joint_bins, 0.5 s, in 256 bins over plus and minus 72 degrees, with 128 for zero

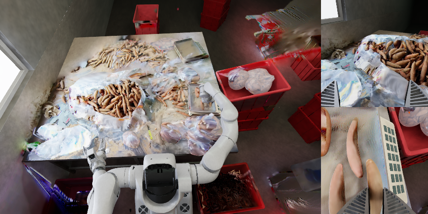R joints 39 -44 -101 -59 126 -55 -53, 673 -448 165, 30 -38 -87, -19 -92 33, 23. L joints 151 3 -34 -174 -44 4 25, 273 440 325, 84 40 -37, 44 -90 0, 119. Camera -169 -12 1364, 56 0 -83, -4 -100 -3

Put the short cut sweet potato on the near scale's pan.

126 130 123 130 126 133 134 0 128 128 128 128 128 128 128 253
